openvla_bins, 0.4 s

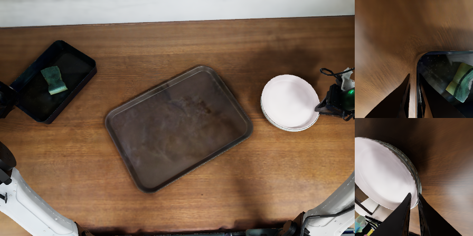R 440 -25 804, -31 26 91, 89 43 18, 14. L -521 -43 829, -10 8 99, 54 -83 12, 17. Camera 789, -1 -36 -93

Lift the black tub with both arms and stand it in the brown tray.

133 124 113 127 128 128 37 126 126 126 128 129 128 0
